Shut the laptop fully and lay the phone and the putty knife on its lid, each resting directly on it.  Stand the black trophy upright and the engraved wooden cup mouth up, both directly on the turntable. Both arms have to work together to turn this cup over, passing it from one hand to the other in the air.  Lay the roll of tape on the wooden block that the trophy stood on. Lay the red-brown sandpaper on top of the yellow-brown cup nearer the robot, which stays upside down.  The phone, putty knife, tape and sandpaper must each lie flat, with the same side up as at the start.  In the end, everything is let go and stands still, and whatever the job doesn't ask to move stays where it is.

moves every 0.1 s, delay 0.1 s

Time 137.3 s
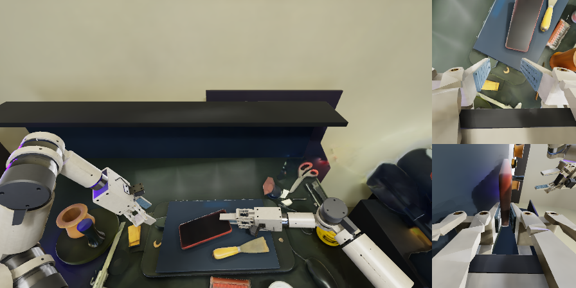C538 R501648333403521514478403494018e599628261 L448626323534592517547499412050e396605284 E500538

hold
hold
hold
hold
R500502500502500493514
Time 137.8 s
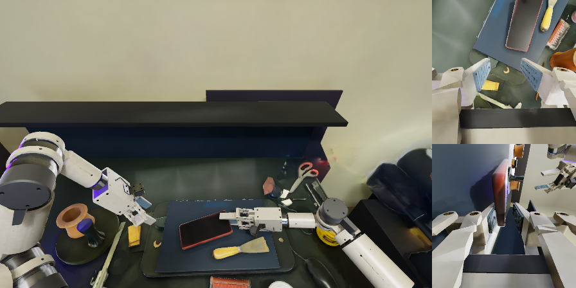C538 R501648333403521514478403494026e600627262 L448626323534592517547499412050e396605284 E500538

R499503500504500486514
R498503500505500484510
R498503500504500484500
R498503500504500485500
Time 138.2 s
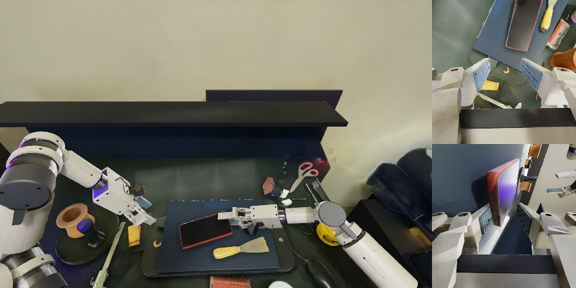C538 R500649333411542516456411488040e600626263 L448626323534592517547499412050e396605284 E500538

R498503500505500485500
R504501501503500491500
R510498503
R514499504500500499500
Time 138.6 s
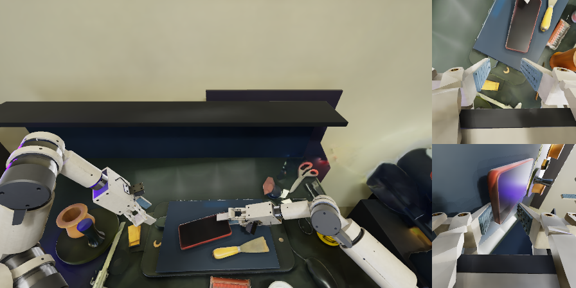C538 R502650334417553518445418485040e601624266 L448626323534592517547499412050e396605284 E500538

R514499504
R513499504501500499500
R514499504
R508500502
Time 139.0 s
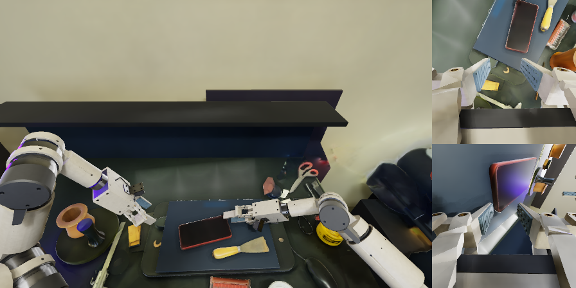C538 R508650335418554519444419484040e604623267 L448626323534592517547499412050e396605284 E500538

R506480502
R508459502
R506452503
R502453502
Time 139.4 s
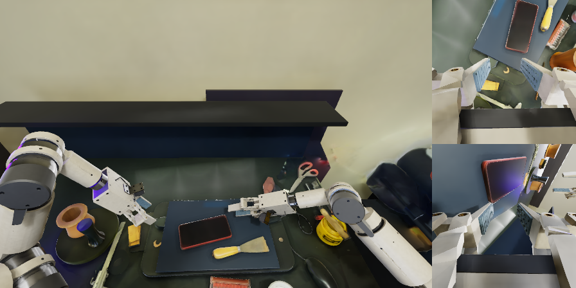C538 R511636336418554519443419484040e606621271 L448626323534592517547499412050e396605284 E500538

R501473501
R500493501e494499502
Re494501499
hold
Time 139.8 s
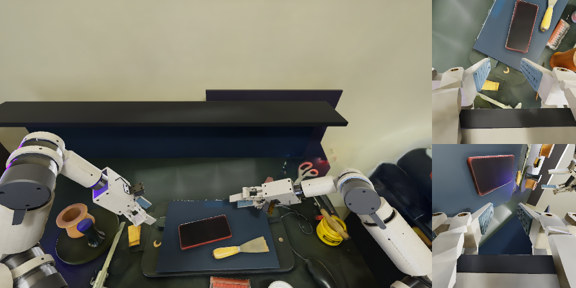C538 R511629336418554519444419484040e605618274 L448626323534592517547499412050e396605284 E500538

hold
hold
hold
hold
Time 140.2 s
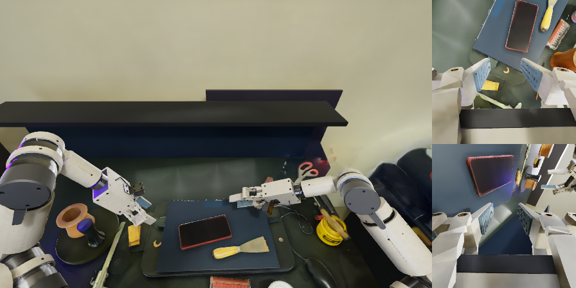C538 R511629336418554519444419484040e605618274 L448626323534592517547499412050e396605284 E500538

hold
hold
hold
hold
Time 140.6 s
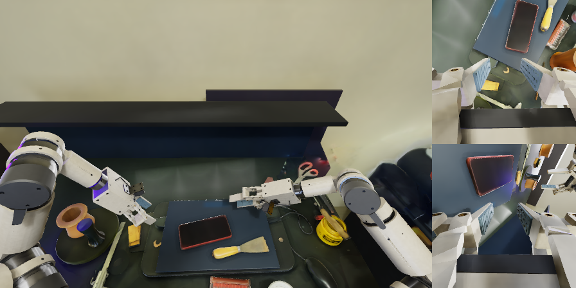C538 R511629336418554519444419484040e605618274 L448626323534592517547499412050e396605284 E500538

hold
hold
hold
hold
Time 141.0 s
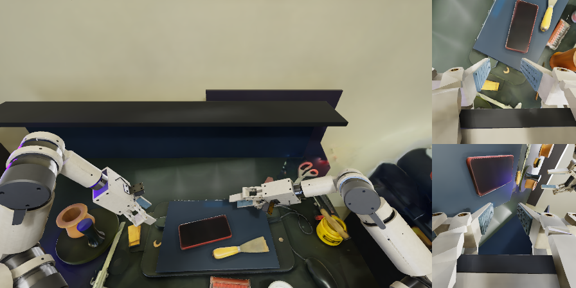C538 R511629336418554519444419484040e605618274 L448626323534592517547499412050e396605284 E500538

done
